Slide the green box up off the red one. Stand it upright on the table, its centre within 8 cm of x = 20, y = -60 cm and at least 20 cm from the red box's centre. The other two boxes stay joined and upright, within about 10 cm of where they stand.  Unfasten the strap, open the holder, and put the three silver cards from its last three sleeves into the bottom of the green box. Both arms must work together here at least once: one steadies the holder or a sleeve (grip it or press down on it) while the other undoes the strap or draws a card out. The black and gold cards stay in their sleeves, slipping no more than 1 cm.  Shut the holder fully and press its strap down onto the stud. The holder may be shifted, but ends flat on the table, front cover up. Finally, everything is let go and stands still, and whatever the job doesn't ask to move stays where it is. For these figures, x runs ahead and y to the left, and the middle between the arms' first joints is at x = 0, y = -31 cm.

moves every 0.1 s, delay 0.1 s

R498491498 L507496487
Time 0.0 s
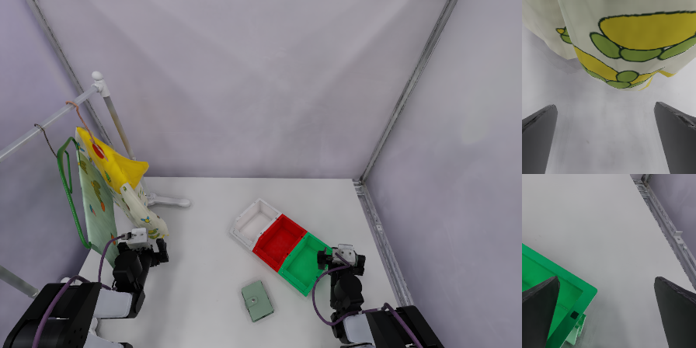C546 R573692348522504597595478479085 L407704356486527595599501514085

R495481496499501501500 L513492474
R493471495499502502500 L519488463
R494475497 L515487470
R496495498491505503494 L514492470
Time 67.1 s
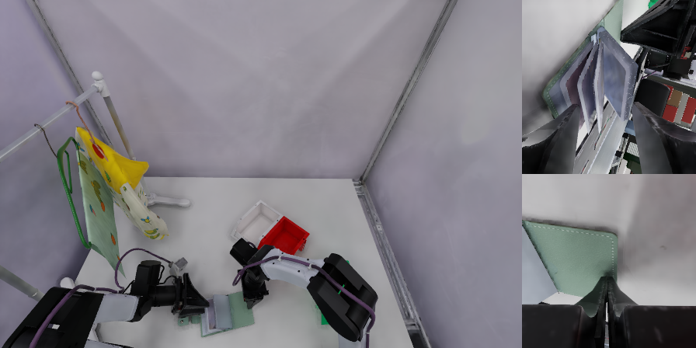C546 R496719310478597494595522520000 L463711307589542519541409510045

R502503500 L500500500500500500500
R502503500 L500500500500500500500
R502503500
R502503500
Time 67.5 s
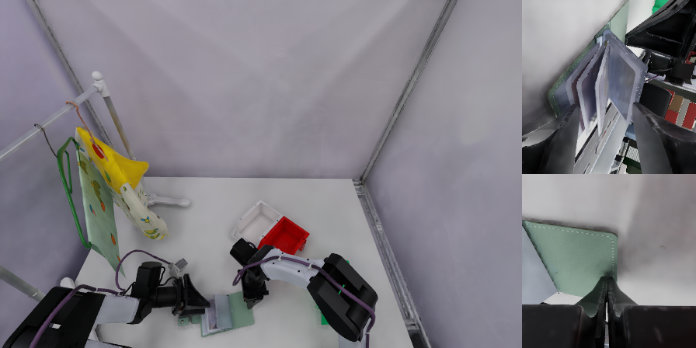C546 R496719310479597494595522520000 L463712307588543520542410511045

R502503500 L499501499498501505500
R502503500 L497502499497501512500
R502503500 L497504500496501517494
R502503500 L497507503496500522494
R502503500 L495513502493498525493
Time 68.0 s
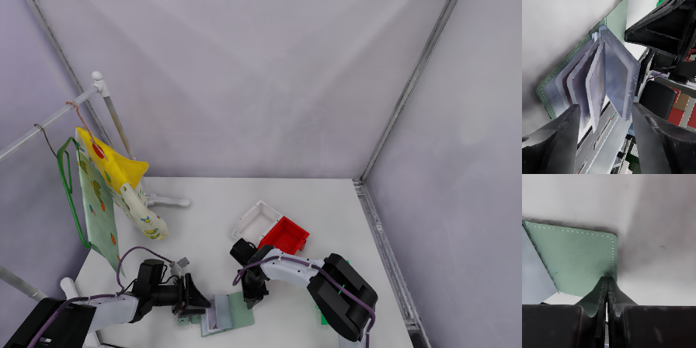C546 R496719310479597494595522520000 L464709307585550517549413510040

R502503500 L494517500492497527500
R502503500 L493516500492497527495
R502503500 L492515501493497527500
R502503500 L491512503495496521500
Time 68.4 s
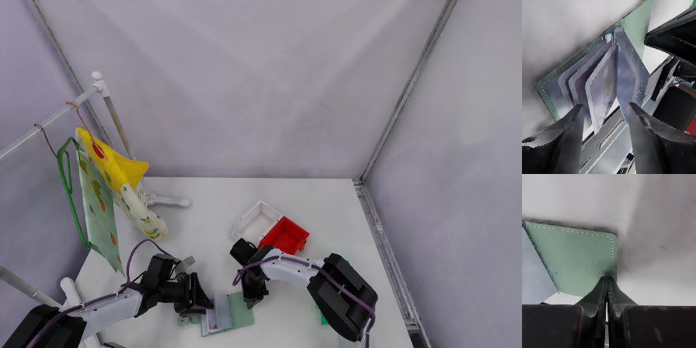C546 R496719310479597494595522520000 L465712306573567512566426513035

R502503500 L490510504497495516500
R502503500 L490509503497495511500
R502503500 L491506503498496508500
R502503500 L494504505499497506500
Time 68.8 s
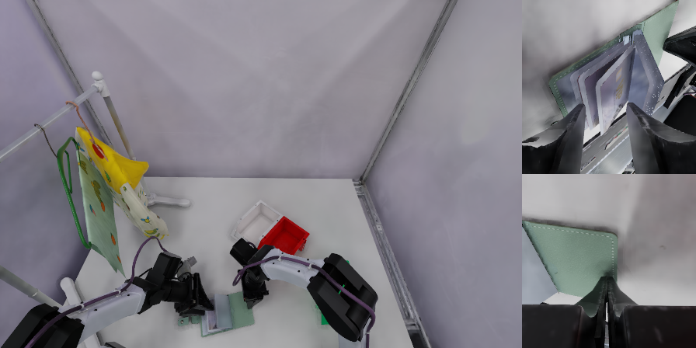C546 R496719310479597494595522520000 L464714305566574511572433516035

R502503500 L495502506500497505500
R502503500 L497501506501498504500
R502503500 L498501504
R502503500 L499501502
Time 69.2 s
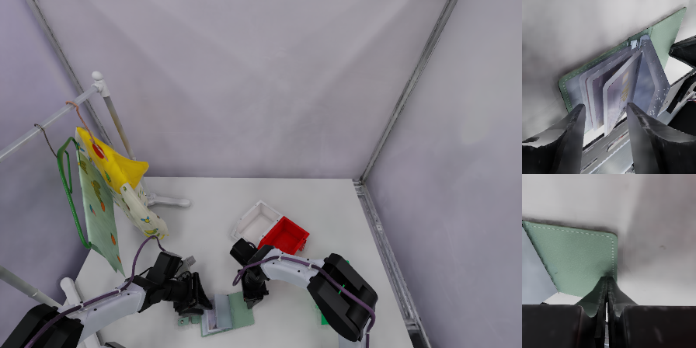C546 R496719310479597494595522520000 L462714306563577513575436517035

R502503500
R502503500
R502503500
R502503500
